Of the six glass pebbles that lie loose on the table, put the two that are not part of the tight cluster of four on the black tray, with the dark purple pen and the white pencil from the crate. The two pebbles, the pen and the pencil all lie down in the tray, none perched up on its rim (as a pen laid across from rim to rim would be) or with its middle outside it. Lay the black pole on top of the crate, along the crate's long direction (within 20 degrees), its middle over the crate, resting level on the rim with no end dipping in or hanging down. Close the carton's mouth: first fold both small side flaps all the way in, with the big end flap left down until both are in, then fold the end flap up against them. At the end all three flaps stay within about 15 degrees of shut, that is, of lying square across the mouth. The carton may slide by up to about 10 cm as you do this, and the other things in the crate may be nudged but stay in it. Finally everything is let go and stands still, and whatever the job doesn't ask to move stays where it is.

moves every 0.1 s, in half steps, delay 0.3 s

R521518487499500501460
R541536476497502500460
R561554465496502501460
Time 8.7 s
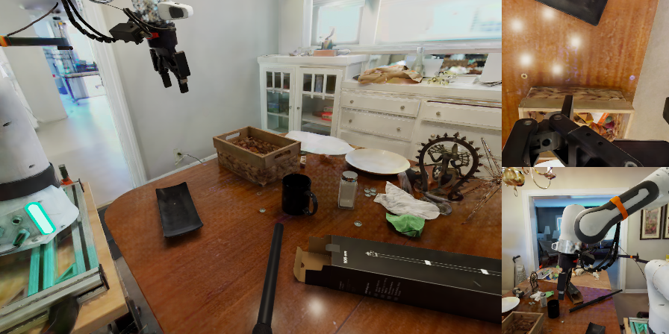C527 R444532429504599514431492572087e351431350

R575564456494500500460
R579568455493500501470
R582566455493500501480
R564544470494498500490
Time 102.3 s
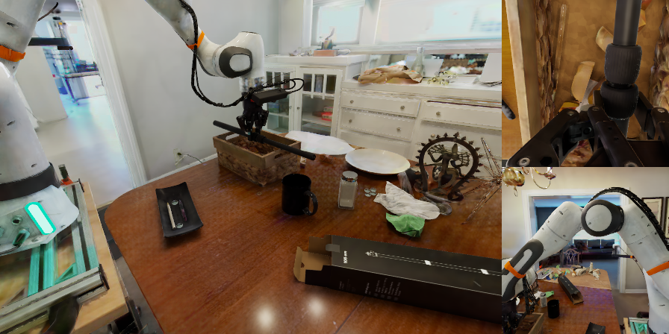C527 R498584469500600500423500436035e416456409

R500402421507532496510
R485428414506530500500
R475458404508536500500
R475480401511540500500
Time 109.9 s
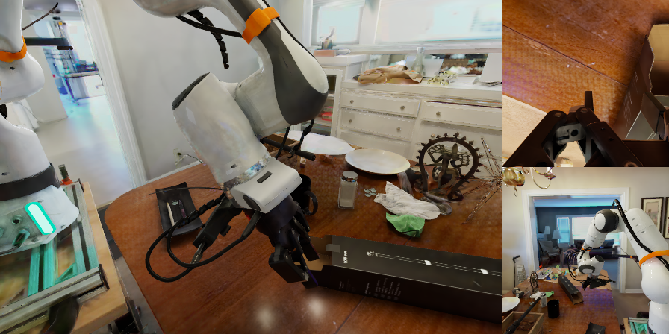C527 R520590320548587486528500596052e431456362

R507572516497500503488
R516572533
R525552557
R534532574
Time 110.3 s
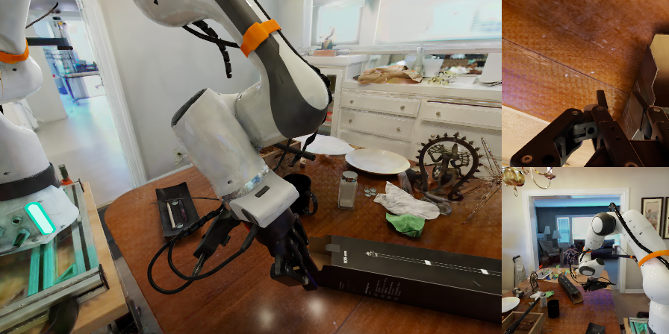C527 R520597321548587487529498596026e434459365

R541514578
R542502574496502504500e514526537
R501498561499504513500
R463498554501506521500
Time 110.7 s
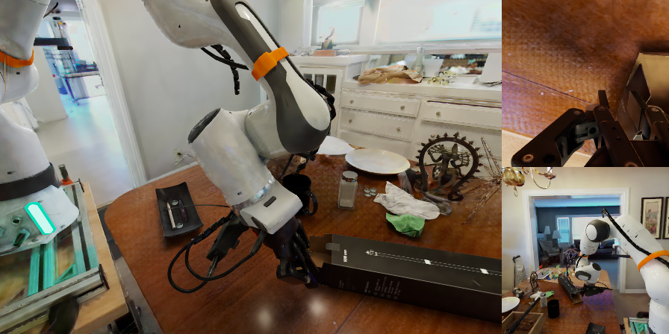C527 R524604331549586488527498596027e438465369

R439498541503506523500
R450492549506508523500e492490409
R463482562506506523500
R477478568504504521500
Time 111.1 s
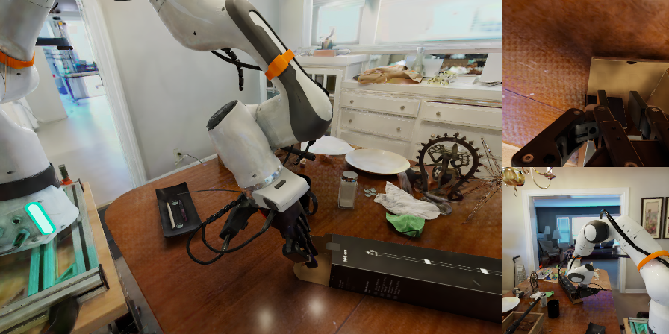C527 R523606342542590489526500597027e439466368

R503482574501502518500
R518496575501500518500
R524508586501502521500
R518514564500502517500
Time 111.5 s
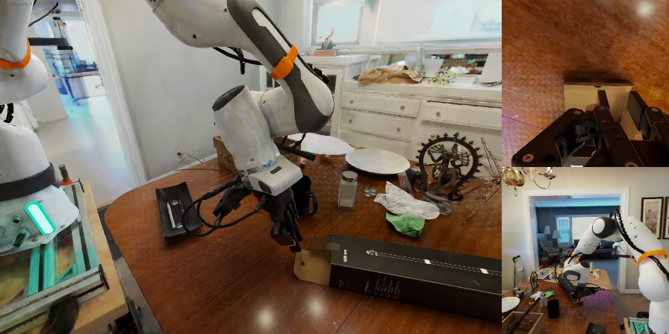C527 R519602352533594492528498596027e439468358

R544514535497502506500
R566512513493502496500
R562508500492502494500
R544508468486502486500
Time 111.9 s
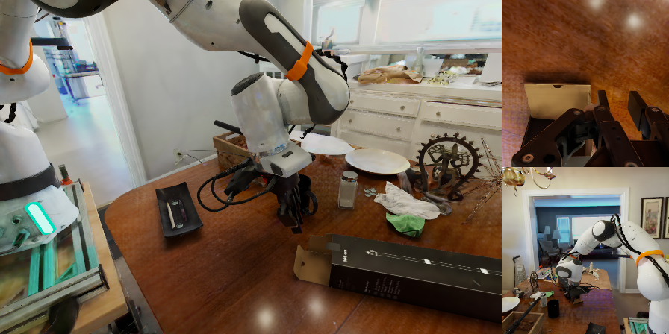C527 R523602364528596495528497596027e442474357

R524506439483502477500e487464581
R507504419484502473500
R487492422486502475500
R473476448492502483500
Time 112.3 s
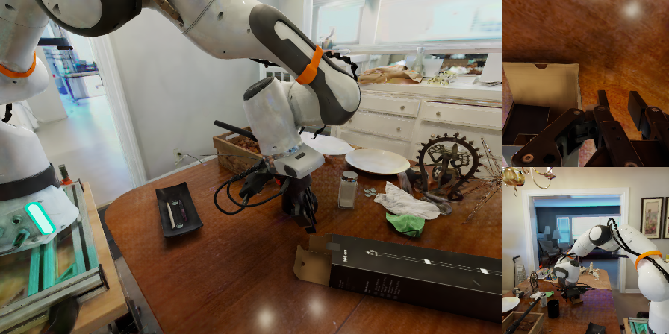C527 R532605360535593492528498596027e444477363

R470470462496504490500
R472474472500504494500
R477480469503504497500
R482484467503504497500
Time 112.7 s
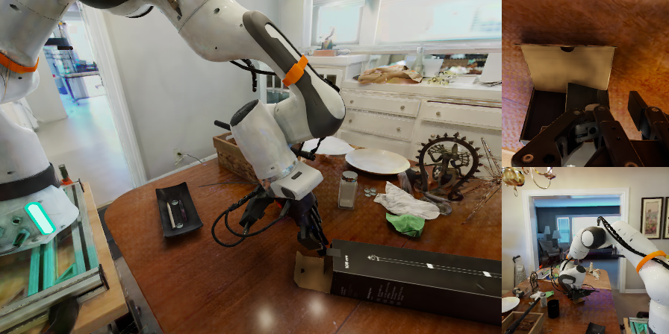C527 R533606349546588485527502596027e443474374

R483486477504504499500
R487486484
R490486493
R494486494e493484496
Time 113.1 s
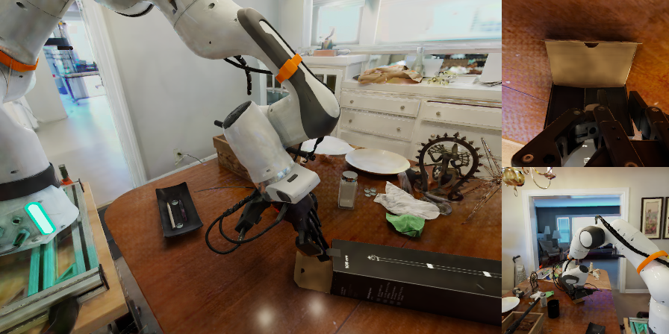C527 R533606343547587485527502596027e442472377

R499486493e493486493
R500488494
R494492500
R492492503
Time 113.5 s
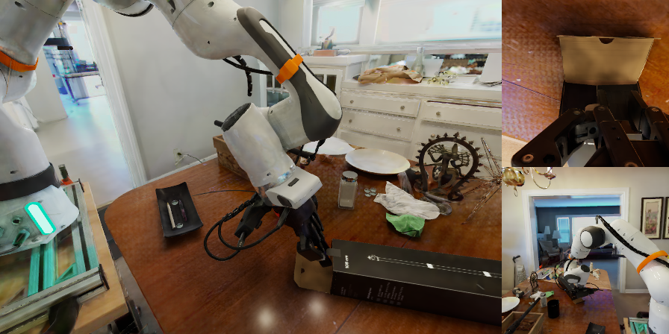C527 R533605340548586484528502596027e442472375

R490492504
R492492506
R490492507
R490492507
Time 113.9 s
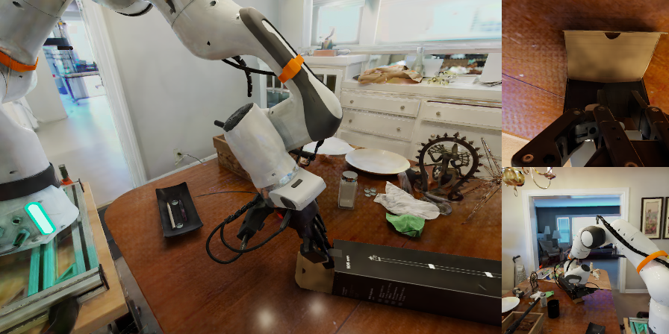C527 R534605339548587485527502596027e442472374

R490490507
R492490506
R493492504
R494494500
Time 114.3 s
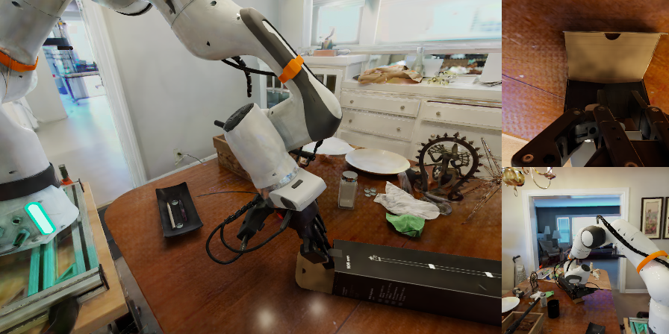C527 R534605340547587485528501596027e442471374

R496498499
hold
hold
hold
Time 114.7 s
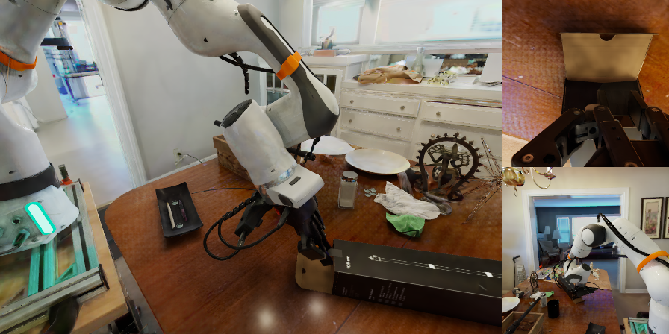C527 R533604340547587486528500596027e441470374

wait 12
R473502504501500504500e493488504
R443500508503500508500e484472493
R422500513504498513500
R402494518506498517500
R400484515506498517500
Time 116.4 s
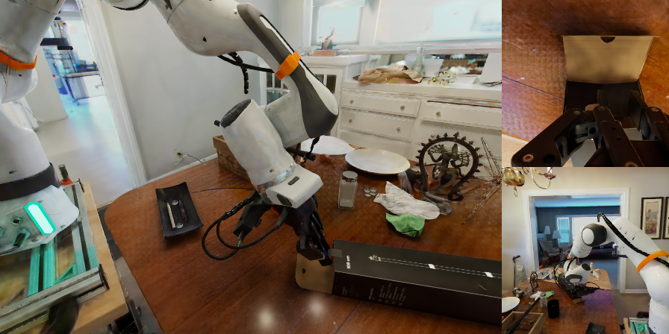C527 R531605340546588486529500596027e440469373

R405476513504498516500
R426474508504498510500
R446488506503498508500
R460502506501498507500
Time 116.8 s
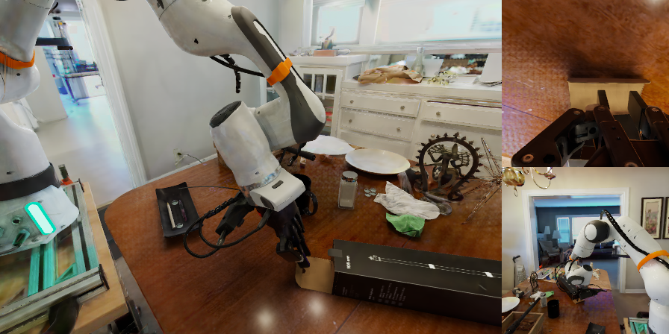C527 R519607343538592488528501596027e439466370

R470514504501498507500
R476516501501500507500
R479518499501500507500
R482520496e504508490
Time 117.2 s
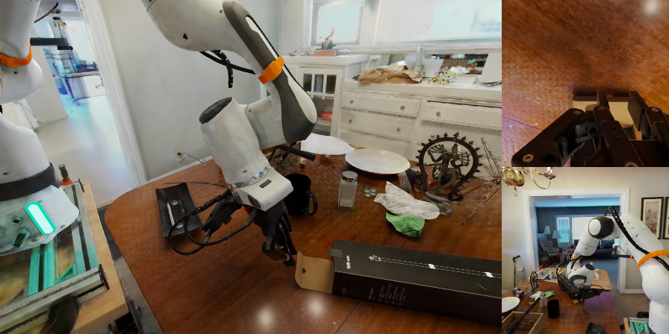C527 R513607344536593490527500596027e437463366

R487516493e503506497
R492516497
R494516500
R497514500
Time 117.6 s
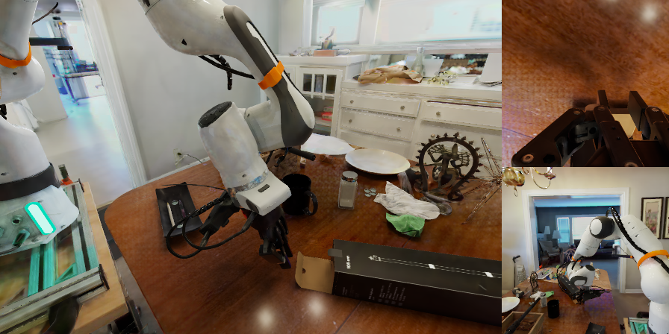C527 R512610343534594491527500596027e438464364

R500510500
R501508499
R503504497
R504504496
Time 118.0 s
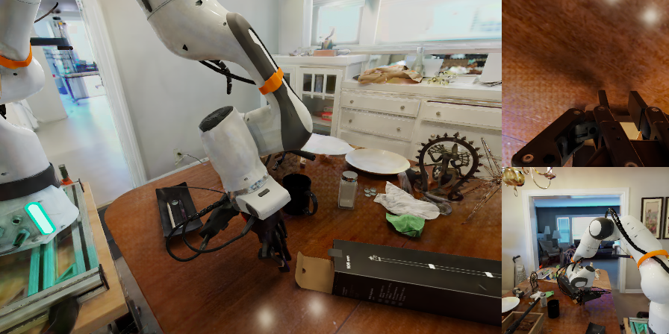C527 R511612344533594491527500596027e438465364

R506502497
R504502499
R504502499
hold
hold
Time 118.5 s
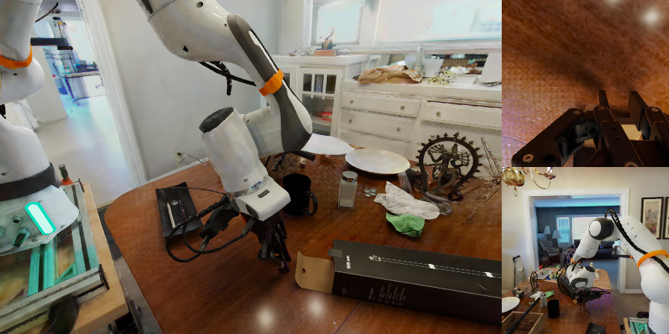C527 R511612343533594491527500596027e439466364

hold
R510502499
R520500494
R525496492
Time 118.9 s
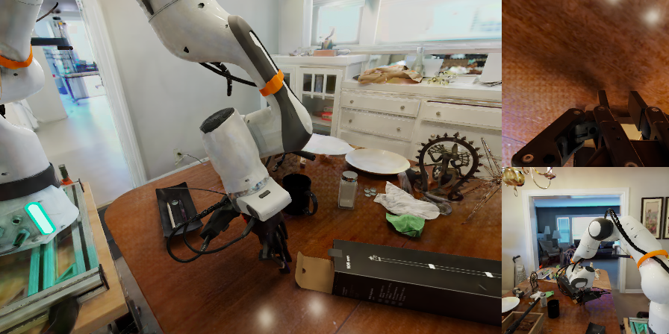C527 R512612343533594491527500596027e439466363

R527492484
R524480482
R518472482
R521462484
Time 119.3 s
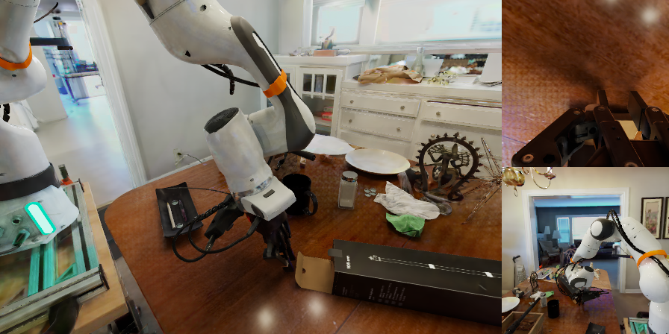C527 R515612344533594492527499596027e439468358

R523456489
R534458489
R542462486e504534459
R533476487e507530476
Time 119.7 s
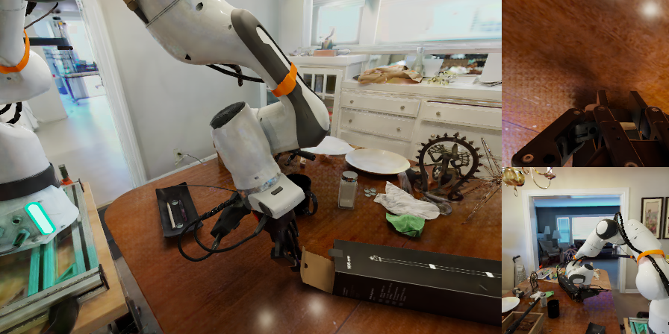C527 R519608342534594491528499596027e439470349

R534486489
R533492490
R530494493500498506500
R521496496500498506500
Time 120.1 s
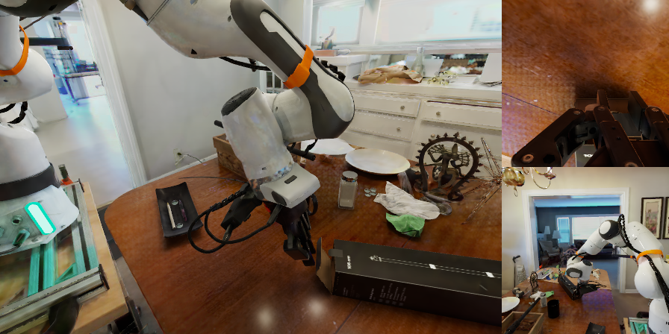C527 R525603339535593491528499596027e439473344

R517496494500498506500e511530497
R514494494500498506500e511524503
R514492494500496506500
R517490494499496504500
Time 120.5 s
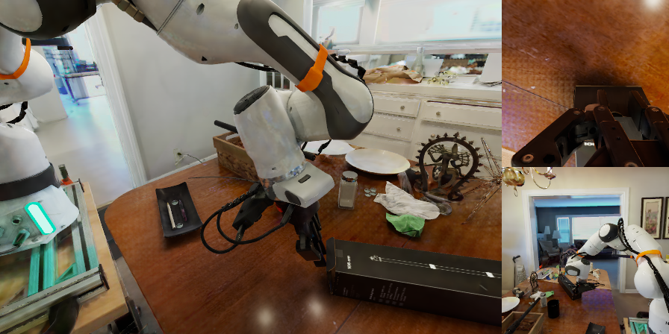C527 R529603339535593490528499596027e441477343

R516492496497496506500
R516492499499498507500
R508494503500498506500e510518510
R506492503
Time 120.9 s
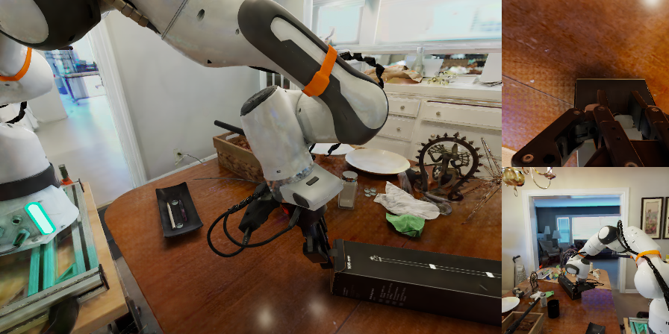C527 R532603337535593491528499596027e442480343

R503492503499496504500
R500490503499496504500
R497490503499496504500
R497490503499496504500
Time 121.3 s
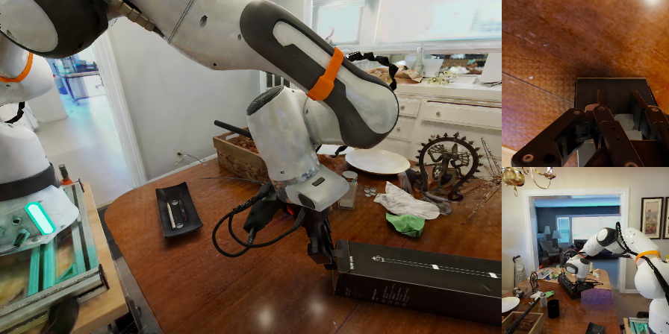C527 R534603337534594491529499596027e443482344

R496492501499496504500
R497494500
hold
R497502500
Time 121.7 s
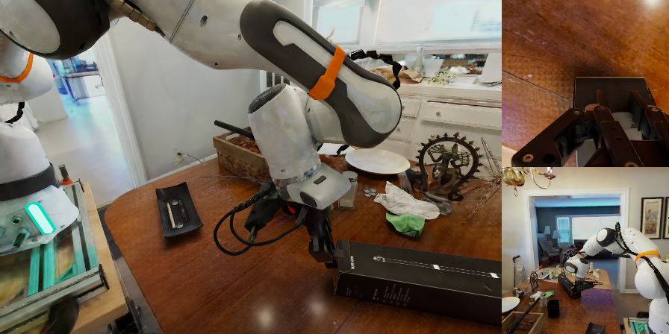C527 R534602337533594491528499596027e443482344

R494502500
R494502500
R496500499
R496498499
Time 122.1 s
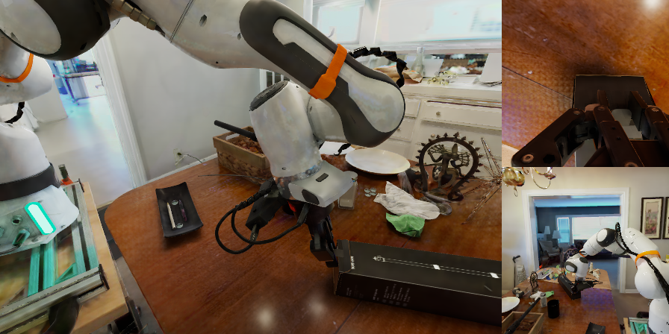C527 R534602337533594491527500596027e443483344

R496498499
R496498499
R496498499
R496498499
R496498499
R496498499
R496498499
R496498499
R496498499
R494500497
R496500496
R465476504499500501540
R435452514499500501540
R422416521500500500540
R426384525501502493540
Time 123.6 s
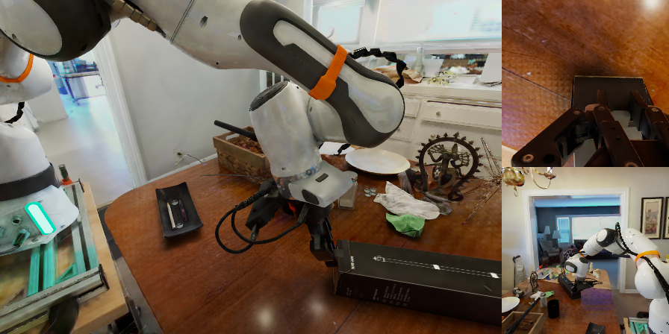C527 R533602337532594491527500596029e442481344

R435362525504502490539
R441356525503502489529
R458396520504500490520
R467438513503500492511
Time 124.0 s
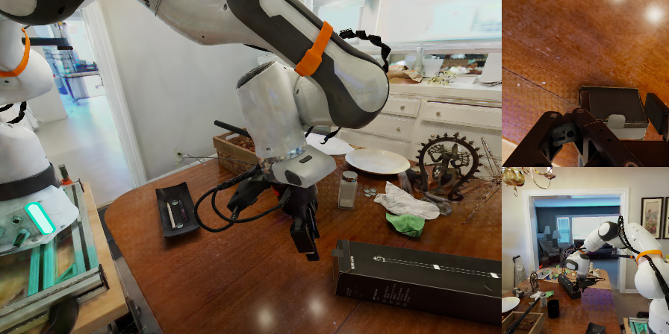C527 R523590339528595489527503596067e437470345

R476478507503500494500
R483502508
R490508510504500496500
R497506508506500494500
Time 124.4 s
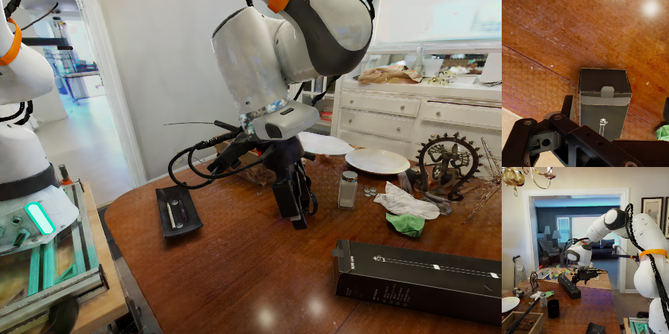C527 R519576341531594488527503596087e430459346

R506500508506500492500
R513494507506500492500
R516492507504500490500
R514492506503500494500e496492510
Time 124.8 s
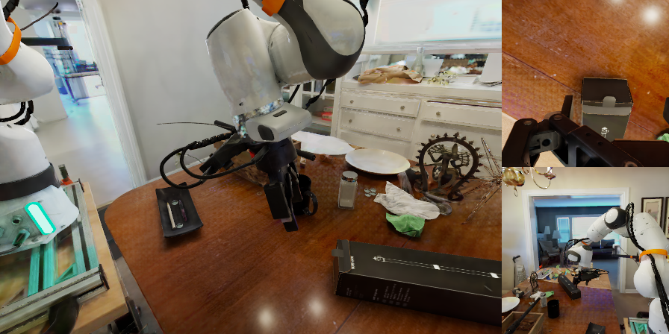C527 R516578341529595489527503596087e429457346

R508496506
R504500501
R504502499
R503504500
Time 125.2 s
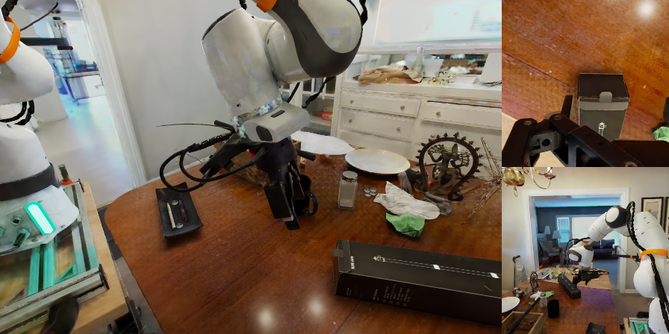C527 R517577342532594491528499596087e428456346

R503504500
R504502499
R504500499
R506500497
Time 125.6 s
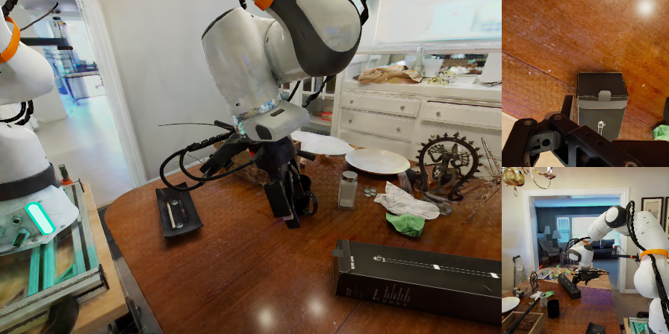C527 R517577342532594491527500596087e428456347

R504500499
hold
hold
hold
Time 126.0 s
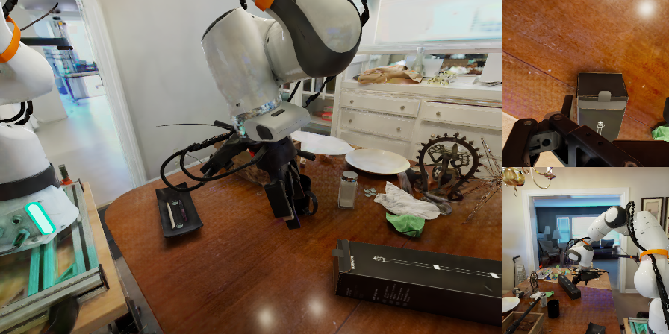C527 R517577342533594491527500596087e428456347

R500504500
R500504500
R500504500
R500504500
R500504500
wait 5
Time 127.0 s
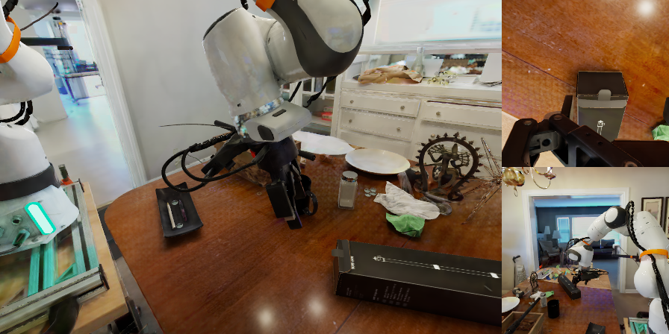C527 R518577342533594491527500596087e429456347

hold
hold
hold
hold
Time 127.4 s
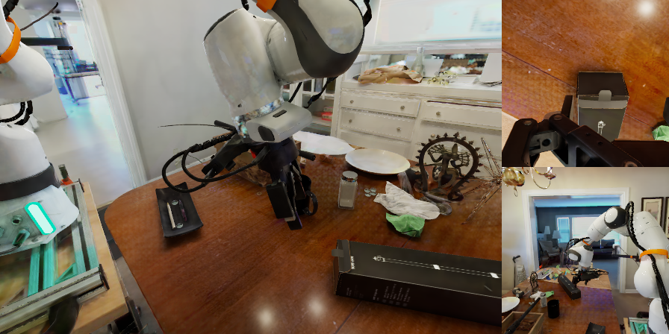C527 R518577342532594491527500596087e429457347

done
